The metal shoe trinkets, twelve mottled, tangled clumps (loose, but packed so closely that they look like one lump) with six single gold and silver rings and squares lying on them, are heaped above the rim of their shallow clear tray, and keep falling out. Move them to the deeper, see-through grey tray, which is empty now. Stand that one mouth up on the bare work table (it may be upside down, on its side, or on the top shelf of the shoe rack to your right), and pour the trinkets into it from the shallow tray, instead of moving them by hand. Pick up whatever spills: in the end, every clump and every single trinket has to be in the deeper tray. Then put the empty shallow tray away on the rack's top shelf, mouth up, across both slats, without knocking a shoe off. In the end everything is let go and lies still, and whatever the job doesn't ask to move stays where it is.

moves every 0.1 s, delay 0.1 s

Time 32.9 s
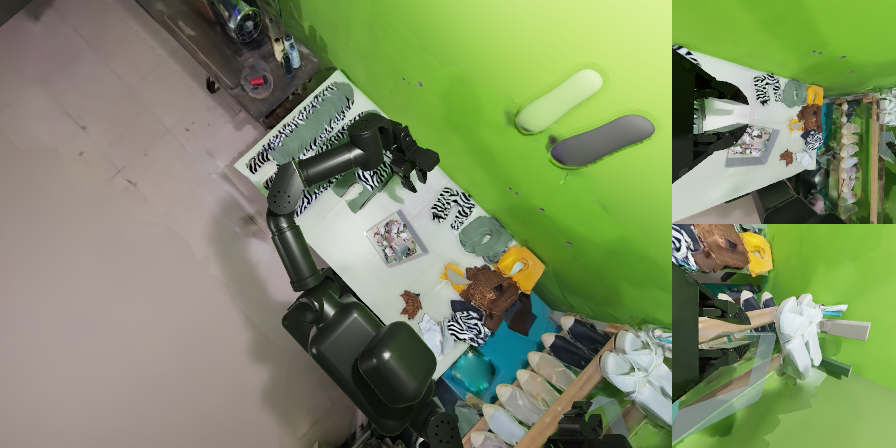C584 R681737139576561523542481411030e585711065 L567755305545577455430500429033e465712289

R486465496
R489475495
R494482496e490488501
R497493498e493492501
R499497499
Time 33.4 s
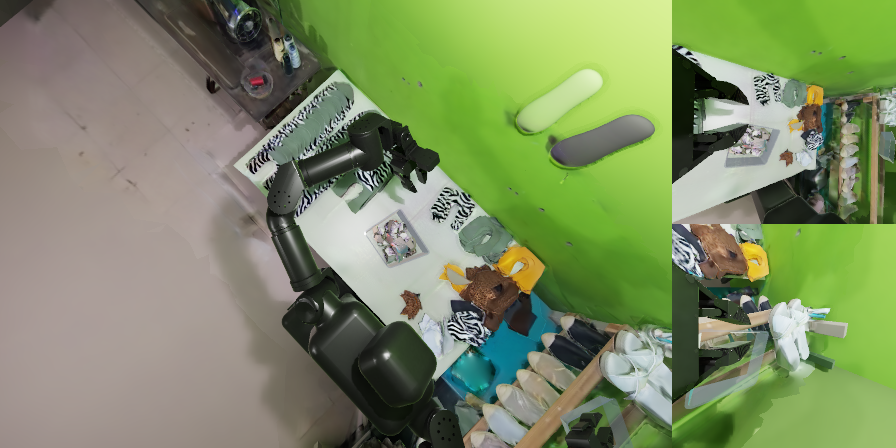C584 R675721138577560523542481411030e583705066 L567755305545577455430500429033e465712289

hold
hold
hold
hold
hold
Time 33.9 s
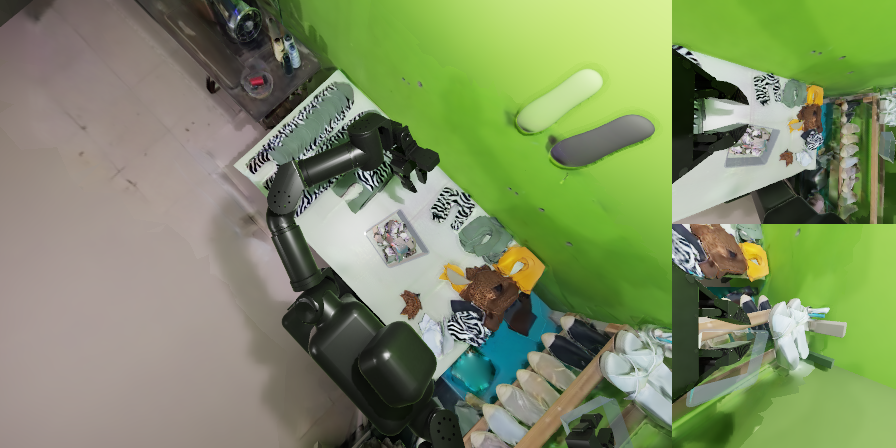C584 R675721138577560523542481411030e582704066 L567755305545577455430500429033e465712289

hold
hold
hold
hold
hold
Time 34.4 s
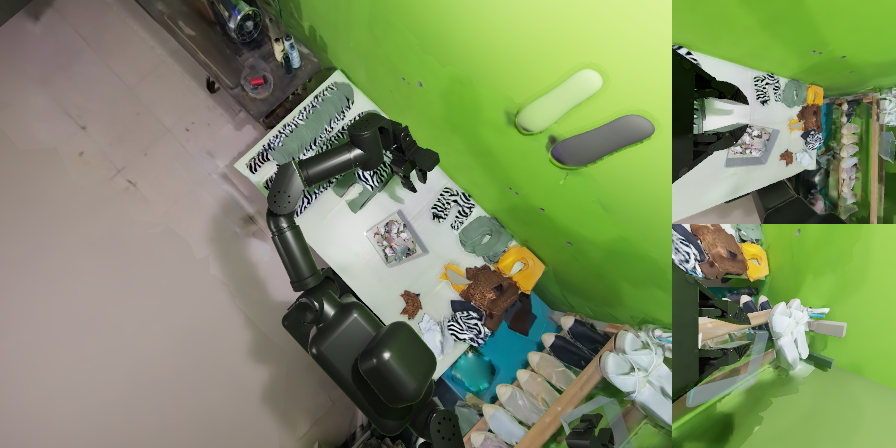C584 R675721138577560523542481411030e582704066 L567755305545577455430500429033e465712289

hold
hold
hold
hold
hold
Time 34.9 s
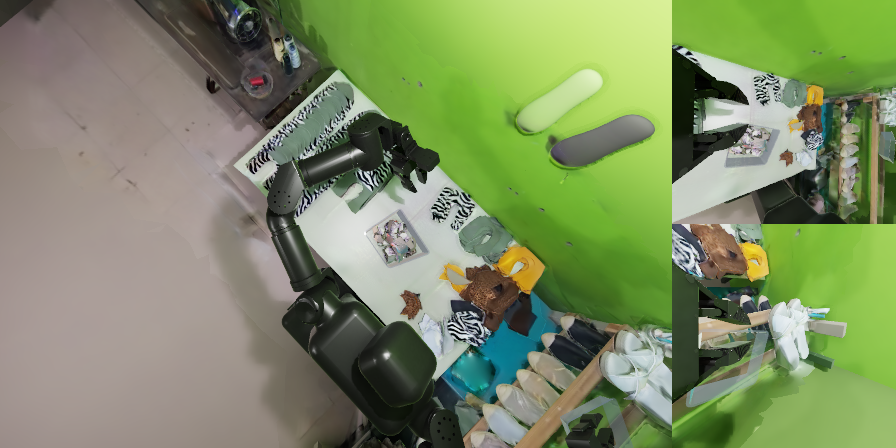C584 R675721138577560523542481411030e582704066 L567755305545577455430500429033e465712289

done
